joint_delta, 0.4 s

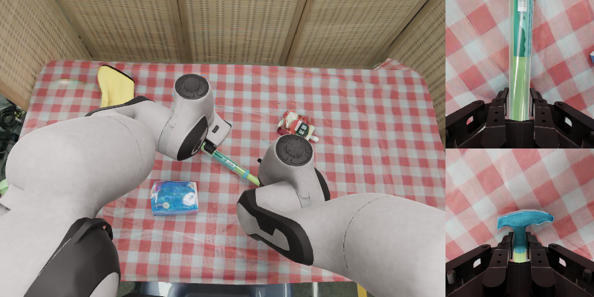R joints 6 18 9 -142 -8 160 95, 453 -117 40, 0 0 -100, -88 48 0, 16. L joints -10 31 -5 -118 6 149 54, 566 92 38, 0 0 -100, -88 48 0, 26. Camera 263 5 864, 33 2 -94, 11 -99 2

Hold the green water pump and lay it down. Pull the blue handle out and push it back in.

R506503498506496498508489 L500500501500500500501474
